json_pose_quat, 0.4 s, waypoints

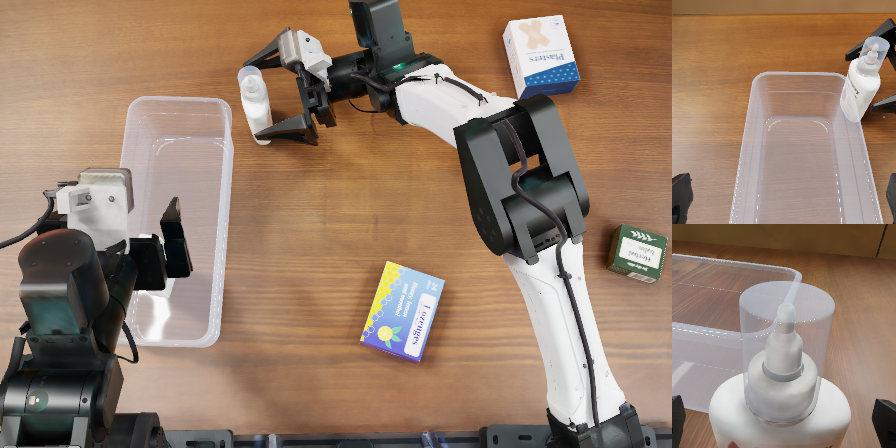R 451 121 79, -15 97 -19, 99 16 3, 96. L 256 245 202, 86 -2 -50, -2 -100 0, 95. Camera 6 38 904, 31 -2 -95, -2 -100 1
{"right": {"position": [0.451, 0.121, 0.079], "rotation": [0.476, -0.491, -0.595, -0.422], "gripper": 0.096}, "left": {"position": [0.256, 0.245, 0.202], "rotation": [0.004, 0.867, -0.008, 0.498], "gripper": 0.095}}

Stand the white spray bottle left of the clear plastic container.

{"right": {"position": [0.451, 0.120, 0.067], "rotation": [0.475, -0.512, -0.585, -0.412], "gripper": 0.082}}
